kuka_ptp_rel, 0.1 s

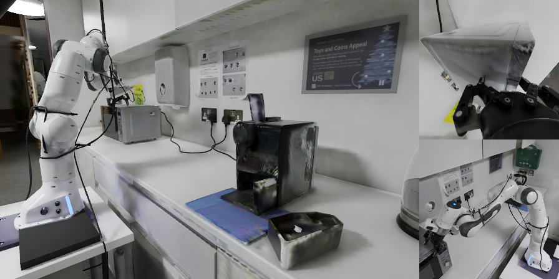R joints 11 20 47 -98 -28 142 -21, 465 601 245, 38 39 -84, -92 6 -38, 88. Camera -94 -1029 327, 63 76 -19, 77 -64 0

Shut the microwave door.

PTP_REL {A1 0.01, A2 -0.65, A3 -0.02, A4 -0.73, A5 -0.10, A6 -0.33, A7 0.39}
GRIP(86.9)
